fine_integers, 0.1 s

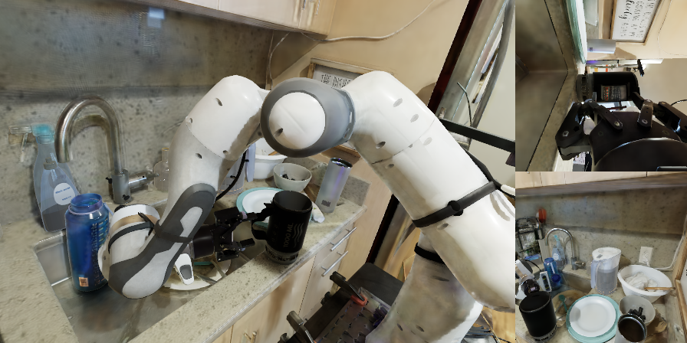R 394 55 255, -38 -92 9, 2 9 100, 82. Camera 30 502 687, 59 -69 -42, -71 -69 13
39424,5487,25507,14581,-2999,-3013,8177

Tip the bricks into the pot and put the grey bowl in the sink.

41648,9157,26220,14450,-5114,-2712,8112
